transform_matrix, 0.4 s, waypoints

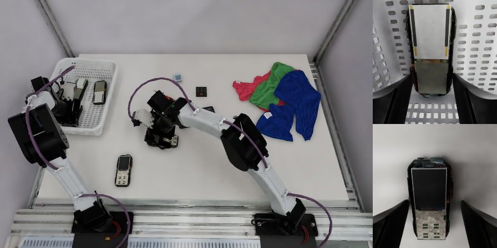R 318 124 17, 5 47 -88, 100 -9 0, 74. L 390 506 22, 39 1 -92, -12 -99 -6, 55. Camera -171 11 964, 50 2 -86, 1 -100 -1
right matrix: 0.081 0.996 0.046 0.318 0.879 -0.093 0.468 0.124 0.470 0.002 -0.882 0.017; gripper: 0.074
left matrix: 0.912 -0.119 0.393 0.390 -0.133 -0.991 0.009 0.506 0.389 -0.060 -0.919 0.022; gripper: 0.055

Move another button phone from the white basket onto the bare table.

right matrix: 0.081 0.996 0.027 0.307 0.892 -0.084 0.445 0.121 0.445 -0.012 -0.895 0.011; gripper: 0.070
left matrix: 0.912 -0.119 0.393 0.388 -0.133 -0.991 0.009 0.505 0.389 -0.060 -0.919 0.056; gripper: 0.040
